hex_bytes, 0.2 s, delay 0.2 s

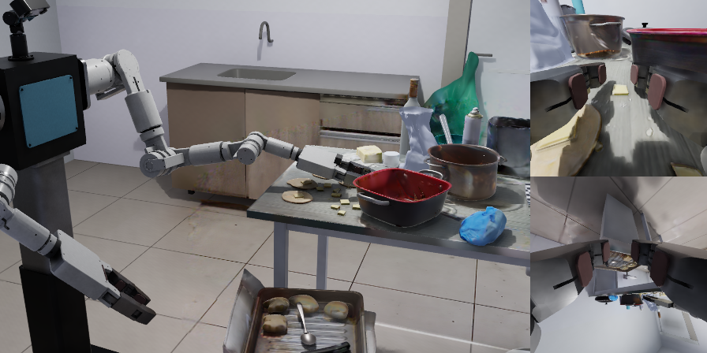R -291 797 1233, 61 74 30, -36 -7 93, 52. L 386 695 1850, 94 26 -22, -24 3 -97, 59. Base. Head 20 57. Camera 734, 0 34 94, 100 0 0

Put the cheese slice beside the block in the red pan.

8008008008008008006E880080080080080080072E800800800800800
